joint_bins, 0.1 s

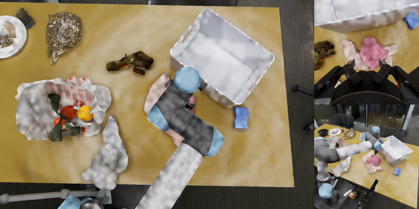R joints -207 -73 80 -97 -90 12, 607 -160 170, 0 -1 -100, -63 -78 0, 80. Camera 420 -98 1050, 17 2 -99, 16 -99 1

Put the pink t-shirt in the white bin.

128 128 128 128 128 128 239
